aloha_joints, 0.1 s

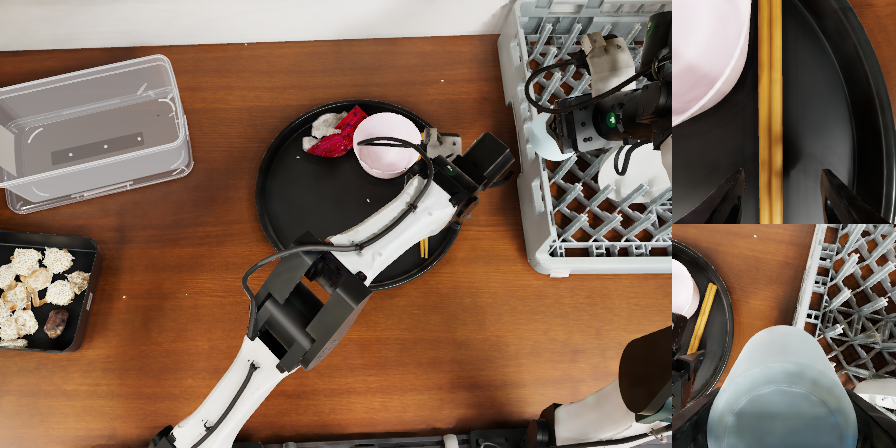R joints -10 99 99 -63 -11 -19, 418 -298 240, 47 10 -88, 19 -98 -1, 64. L joints -49 142 120 -48 -20 -40, 411 -131 37, 45 -2 -89, -8 -100 -2, 44. Camera 28 47 893, 37 -2 -93, -5 -100 0
[-0.847, 2.483, 2.092, -0.837, -0.343, -0.701, 0.46, -0.181, 1.730, 1.721, -1.094, -0.188, -0.332, 0.68]

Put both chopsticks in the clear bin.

[-0.827, 2.506, 2.087, -0.816, -0.340, -0.695, 0.47, -0.181, 1.730, 1.721, -1.094, -0.188, -0.332, 0.63]
